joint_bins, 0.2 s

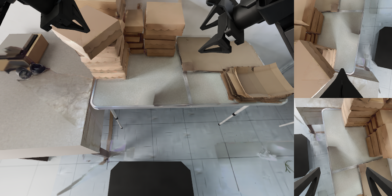R joints -49 38 34 -99 -67 45 81, 565 -142 447, 31 53 -79, 95 -16 27, 78. L joints 55 -44 -35 98 76 -46 -89, 565 197 476, 30 -43 -85, -95 -17 -25, 0. Torso joints 20. Base. Camera 218 25 692, 50 0 -86, 0 -100 0

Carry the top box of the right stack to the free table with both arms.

128 128 128 128 128 128 128 204 128 128 128 128 128 128 128 0 128 136 126 128
